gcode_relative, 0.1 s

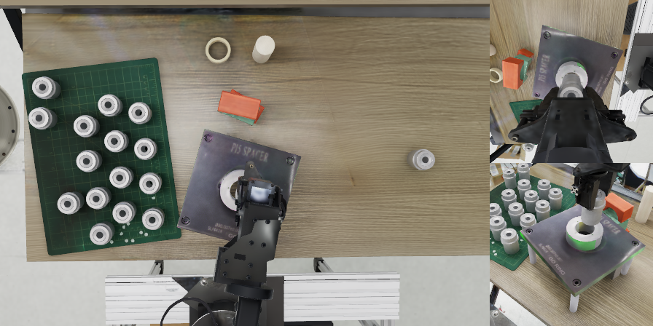R 233 -34 179, 1 1 -100, -100 1 -1, 30. Camera 311 2 866, -5 -5 -100, -1 -100 5

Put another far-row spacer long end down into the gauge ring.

G91 G1 X-0.3 Y0.9 Z-2.2 A0.0 B0.0 C0.0 S0.0
